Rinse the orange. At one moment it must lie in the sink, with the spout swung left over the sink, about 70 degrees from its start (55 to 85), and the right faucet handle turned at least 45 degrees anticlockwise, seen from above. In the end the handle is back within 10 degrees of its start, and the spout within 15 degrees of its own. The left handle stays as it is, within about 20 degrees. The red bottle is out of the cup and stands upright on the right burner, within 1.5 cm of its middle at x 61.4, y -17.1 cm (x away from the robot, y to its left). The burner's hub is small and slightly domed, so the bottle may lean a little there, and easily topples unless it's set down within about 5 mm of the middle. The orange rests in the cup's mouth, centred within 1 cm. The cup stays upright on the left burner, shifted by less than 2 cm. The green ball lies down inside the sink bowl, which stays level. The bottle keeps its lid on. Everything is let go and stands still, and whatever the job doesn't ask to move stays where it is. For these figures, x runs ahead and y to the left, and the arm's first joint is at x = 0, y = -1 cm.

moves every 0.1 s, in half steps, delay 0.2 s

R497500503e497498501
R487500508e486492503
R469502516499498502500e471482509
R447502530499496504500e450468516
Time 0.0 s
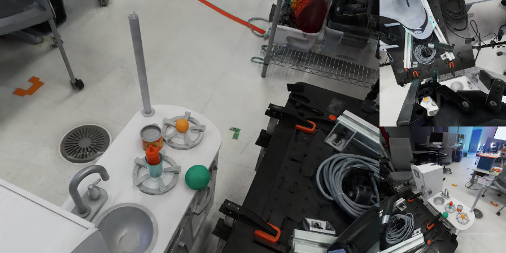C550 R543547311515597482437496423087e647475291

R424504545498492506500e426456522
R403508563495490507500e402448531
R386516582495488507500e378442539
R373526599495488507500e357442550
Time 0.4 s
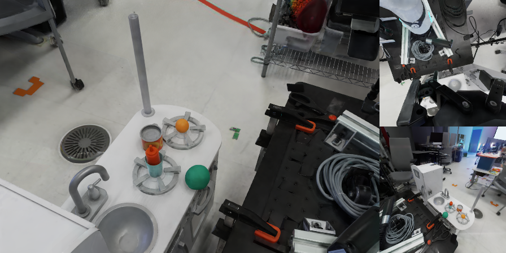C550 R535548314511598482439493421087e641472293

R361540614498488506500e337446563
R354556628498486506500e322456574
R349574641500484506500e312468586
R347594655500484506500e304486595
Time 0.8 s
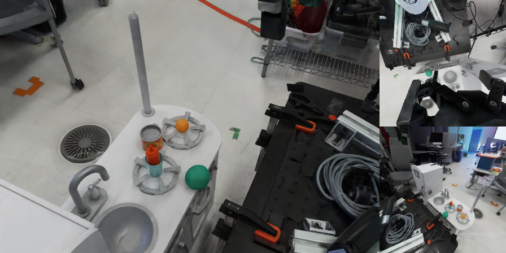C550 R517553328506598481443488419087e623465300

R351616667502484507500e300504607
R358636676502484507500e301526616
R371656683504484506500e307548622
R384676688506482506500e315570625
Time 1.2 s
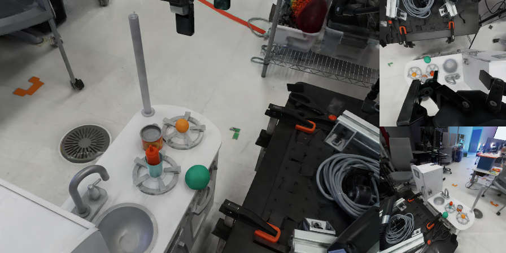C550 R496568350502598482449486415087e597464313

R419628637505486504500e369560593
R430638634507486505500e380574593
R439652640509484505500e387590595
R448680656513482507500e386610604
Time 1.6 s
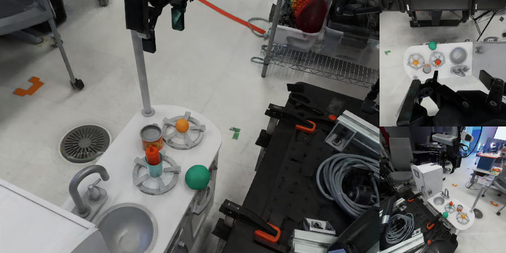C550 R483595374500599485455486412087e572474330

R467708664513480505500e388632611
R483726660512480502500e396648611
R499726646512480502500e412656604
R507716630512480502500e429658591
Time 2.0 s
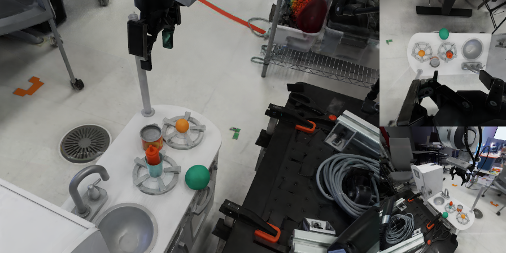C550 R480621393499599489461490408087e560487342

R514700614512480502500e446652578
R522680599512480502500e459642566
R525660585512480502500e472630554
R526636571510482501500e482614545
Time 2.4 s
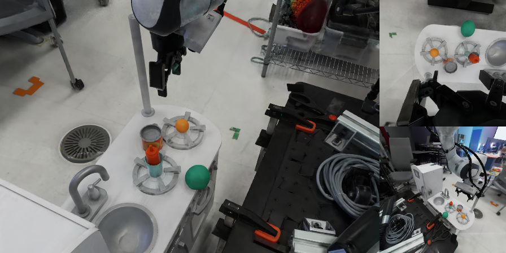C550 R485653409500600494468494405087e550508354

R521612559510484501500e490596535
R515582548508486501500e495576526
R505552538508490503500e498552518
R498524529506492502500e500528511
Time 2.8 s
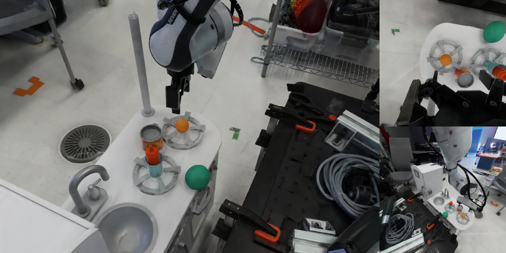C550 R491673416501600497475498403087e547523360

R494504523504494501500
R493496519504496501500
R494492517
R497494514
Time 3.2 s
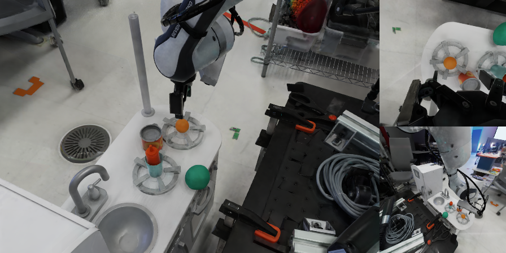C550 R491677417501600499476499403087e547527361

R500496513
R500498511
R501498509
R501500504
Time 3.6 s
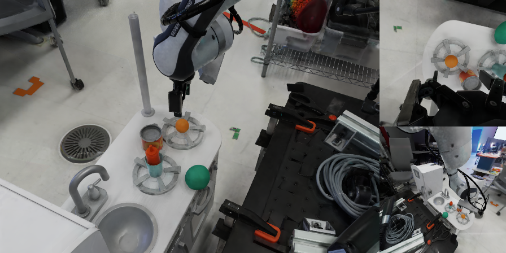C550 R491676418501600500477500403087e547527361

hold
hold
hold
hold
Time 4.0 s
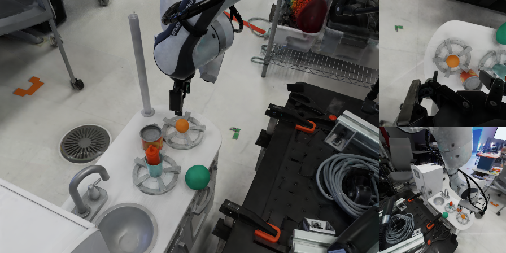C550 R491676419501600500477500403087e547528362

R498520499499500502492
R497538501499500502492
R497564503499500502483
R497580503499500502490
R494572504499500502492
R492566504
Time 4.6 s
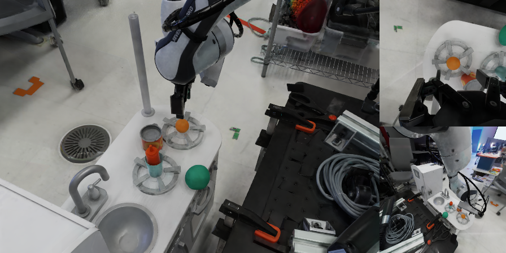C550 R492683419501600500478500402068e547533362

R490554505
R487546506
R487538506
R488526504
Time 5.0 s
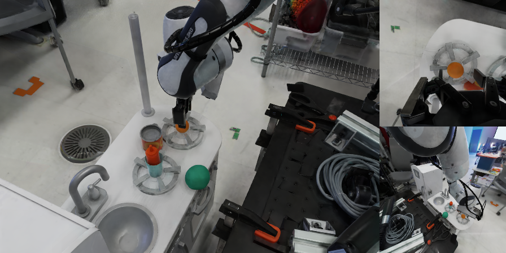C550 R492692419501600500478500402069e546541363

R490522503
R491518501
R491520501
R492520499
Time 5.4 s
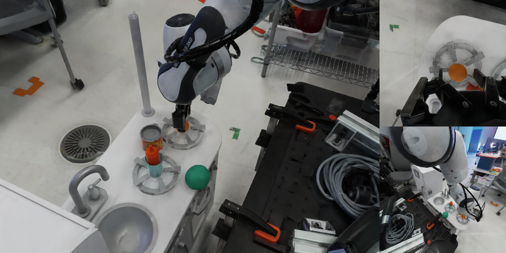C550 R492696420501600500478500402069e546546363

R494518498
R494514498499500502494
R494510498499502502494
R494506500499502502492
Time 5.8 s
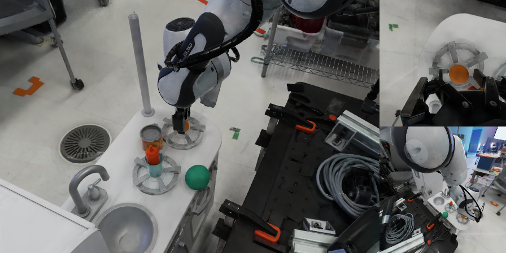C550 R492698420501600500478500402068e546548363

R494504500
R494502500499502502460
R494502498499502502460
R494500498499502502460
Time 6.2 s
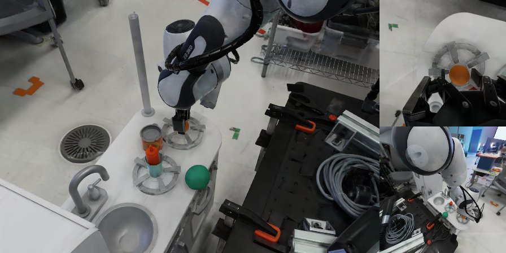C550 R491699420501600500478500402057e546549363

R495500496499502502460
R499500502499502502460
R500500500499502502460
R500500500499500502460
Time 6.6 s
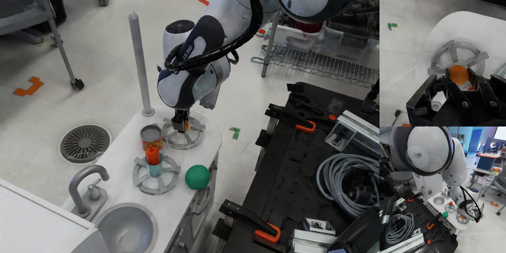C550 R491699420500600500478500402042e546549363

hold
hold
hold
hold
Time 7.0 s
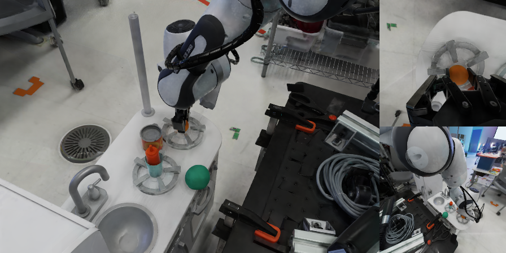C550 R491699420500600499478499403042e547549363

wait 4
R500470500500494500490
R498442499500486500490
R496396492501476503490
R495356483499470502490
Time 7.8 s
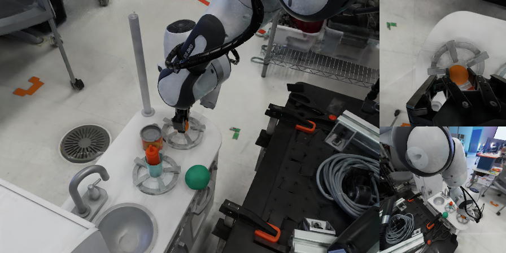C550 R491699420499600500481500402042e547547364

R492336452498464499490
R503370446495474496490
R506376424495472496490
R508404407496472494490
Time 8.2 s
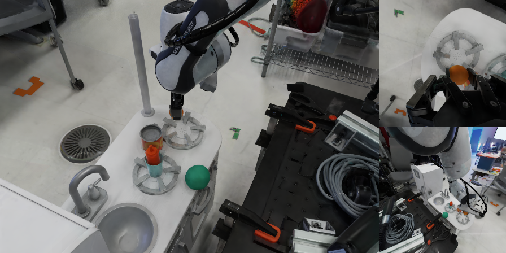C550 R485681420495600502496502400042e548535363

R505420398498472495490
R498430393498474495490
R505448415498480495490
R503456416499482496490
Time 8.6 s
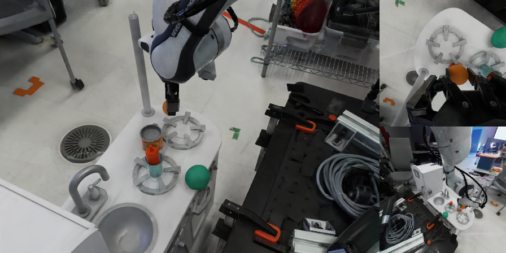C550 R482670409495600501510501401042e548522361

R501460415499480496490
R496462405501478496490
R499466421499484496490
R497470418501484496490
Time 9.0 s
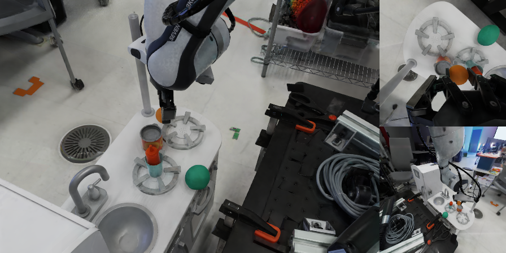C550 R479667398494600500520501402042e547516356

R496472418501482496490
R492476410501478496490
R499478427502484494490
R495480424502484494490
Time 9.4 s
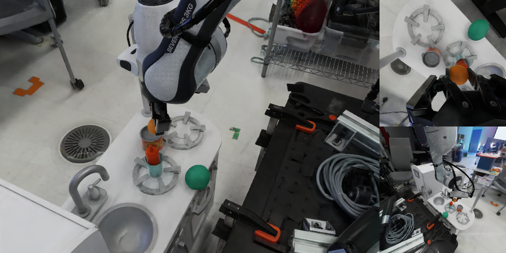C550 R474665386493600499530502405042e545513352

R494482421502482494490
R491484414503480497490
R497484431503484497490
R497484427503484497490
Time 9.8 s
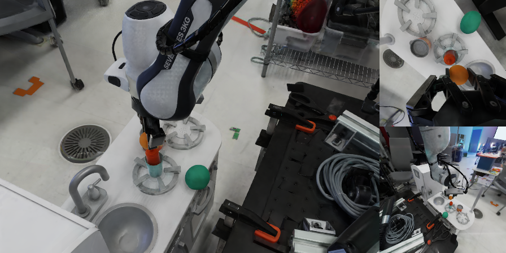C550 R470665375493600499539502408042e542512347

R495484424503484497490
R490484416503482497490
R496484433502486494490
R495492430502486494490
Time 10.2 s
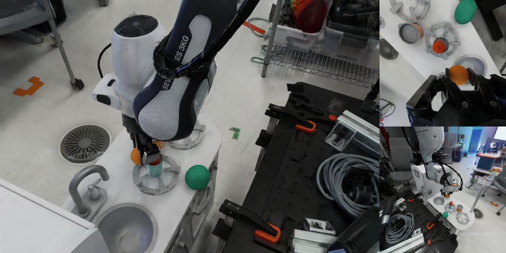C550 R466665364491600499548503412042e540512343

R492498429504484495490
R488504421504482495490
R493504436503488497490
R492524440503488497490
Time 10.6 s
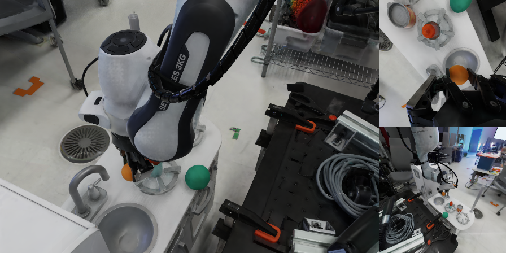C550 R463665353491600499557504418042e538512338

R491544443503490497490
R487560442503488497490
R487552459503492497490
R486566474505496498490
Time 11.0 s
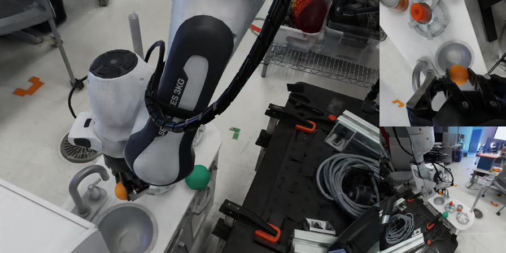C550 R461668342491600498563504423042e535515334

R488578487505498498490
R487592493505498498490
R490576499505500498490
R490582505505502498490
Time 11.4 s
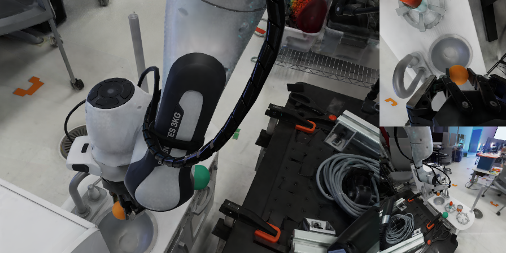C550 R459678337491600497566504425042e532523332

R490586509505502498490
R490596511508502496490
R490580509508502496490
R489584507507502498490
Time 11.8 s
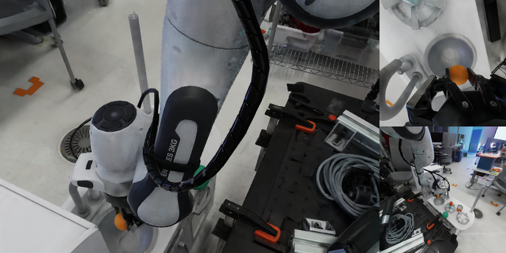C550 R459690337491600497566504425042e529533332

R489584507505502498490
R488578509505502498490
R490574511505502498490
R490566509505500498490
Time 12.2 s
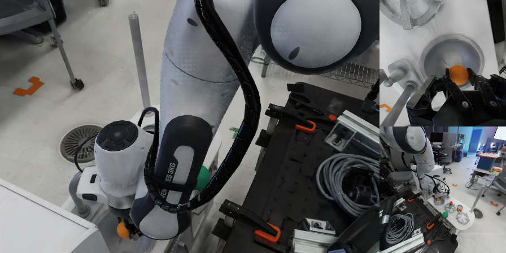C550 R458701337491600497566504425042e528544331

R490558509505500498490
R493550508506500496490
R495538507506500496490
R496530505506498496490
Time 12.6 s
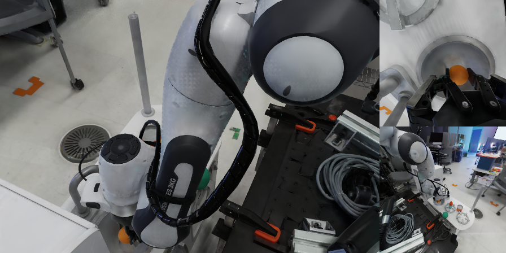C550 R457710337490599498565505424042e529554331

R498526506506498494490
R501524504505498493490
R502526505505498493490
R504526506505498493490
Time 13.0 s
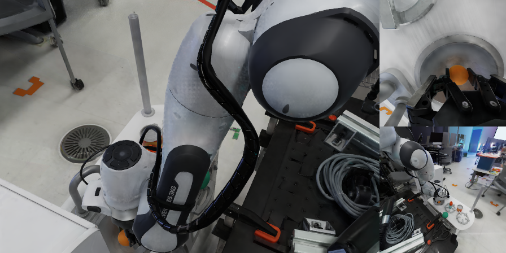C550 R456713337489599498565506424042e529558331

R505522504505498493490
R505516504505498491514
R505510504505498491514
R505508504505498491514
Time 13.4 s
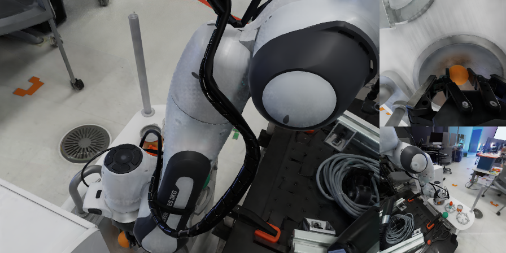C550 R456715338489599498565506424042e530561330

R508506503505498491508
R509506503503498491500
R508504503503500492500
R504502501
